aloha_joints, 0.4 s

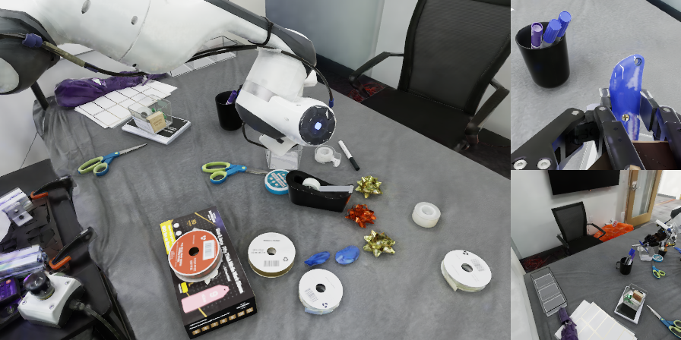R joints -40 58 22 -79 52 118 56, 734 -107 139, 37 81 -46, 90 -44 -4, 32. Camera 264 -724 629, 40 63 -67, 82 -57 -6
[-0.704, 1.006, 0.386, -1.374, 0.903, 2.059, 0.973, 0.36]

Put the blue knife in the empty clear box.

[-0.710, 1.111, 0.376, -1.298, 0.893, 2.062, 0.911, 0.01]
